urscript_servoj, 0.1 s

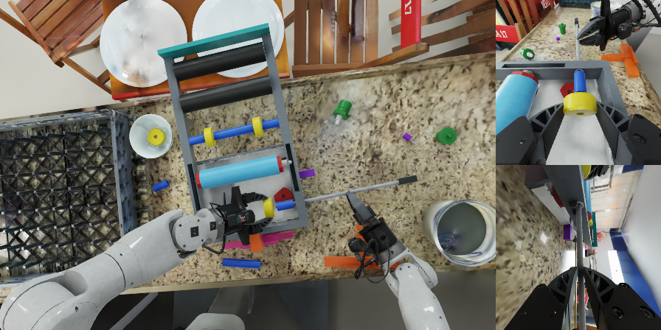R joints -80 11 26 -101 -21 -20 -46, 399 -360 94, 81 56 -19, 20 4 98, 10. L joints 138 92 -120 -111 -124 -17 -9, 358 -139 96, 15 -71 -69, -98 -20 0, 52. Camera 476 -204 1101, 0 12 -99, 1 -99 -12
servoj([-1.3960, 0.1894, 0.4556, -1.7696, -0.3637, -0.3503, -0.7968]) # right
rq_move(227) # right
servoj([2.4119, 1.6134, -2.0913, -1.9404, -2.1699, -0.2934, -0.1606]) # left
rq_move(108) # left

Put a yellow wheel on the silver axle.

servoj([-1.3964, 0.1902, 0.4547, -1.7710, -0.3637, -0.3474, -0.7981]) # right
rq_move(255) # right
servoj([2.4200, 1.6169, -2.0959, -1.9393, -2.1745, -0.3024, -0.1472]) # left
rq_move(223) # left
